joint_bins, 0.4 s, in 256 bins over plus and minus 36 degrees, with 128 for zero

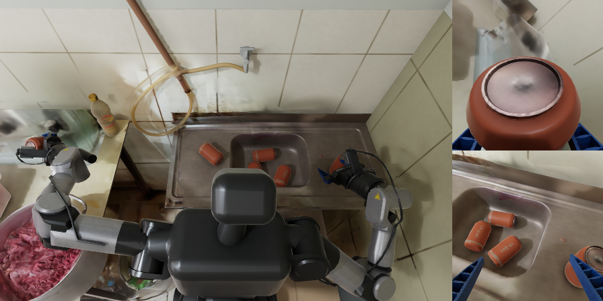R joints 16 -51 -58 -124 87 -78 67, 339 -415 346, 76 29 -58, 38 -93 3, 101. L joints -29 104 -47 -84 22 45 -63, 425 767 364, 50 80 -32, 70 -16 70, 73. Camera -190 9 1264, 55 0 -84, 0 -100 0

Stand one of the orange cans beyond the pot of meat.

128 128 128 128 128 128 128 255 80 71 79 180 146 200 199 127
